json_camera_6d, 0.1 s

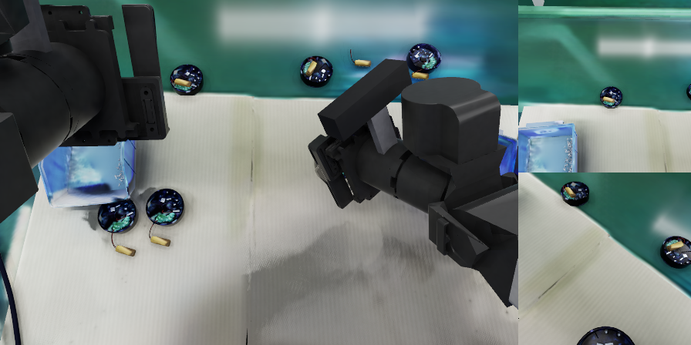R 107 -14 494, -46 -33 82, 76 -62 18, 53. L -139 -65 355, -2 -47 88, 100 -2 1, 74. Camera 537, 0 -35 -94
{"right": {"position": [0.107, -0.014, 0.494], "rotation": [-0.451, -0.707, -0.545, 0.762, -0.623, 0.178], "gripper": 0.053}, "left": {"position": [-0.139, -0.065, 0.355], "rotation": [-0.013, -0.884, -0.467, 1.000, -0.019, 0.008], "gripper": 0.074}}

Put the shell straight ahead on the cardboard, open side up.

{"right": {"position": [0.106, 0.035, 0.502], "rotation": [-0.516, -0.666, -0.538, 0.686, -0.698, 0.206], "gripper": 0.043}, "left": {"position": [-0.139, -0.065, 0.355], "rotation": [-0.013, -0.884, -0.466, 1.000, -0.019, 0.008], "gripper": 0.074}}
